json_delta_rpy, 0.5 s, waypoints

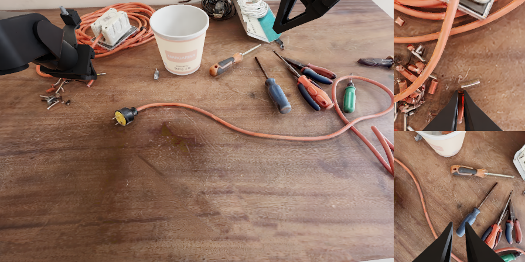R 516 -118 179, 27 27 -92, 71 -70 0, 16. L 575 299 13, 41 -4 -91, -9 -100 0, 7. Base. Camera 219 26 340, 50 -1 -87, 0 -100 0

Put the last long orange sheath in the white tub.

{"right": {"position": {"x": 0.0, "y": 0.2, "z": -0.2}, "grip": 0.17}, "left": {"position": {"x": 2.1, "y": 4.9, "z": 24.3}, "rotation": {"roll": 0.6, "pitch": 0.9, "yaw": 1.1}, "grip": 0.00}}
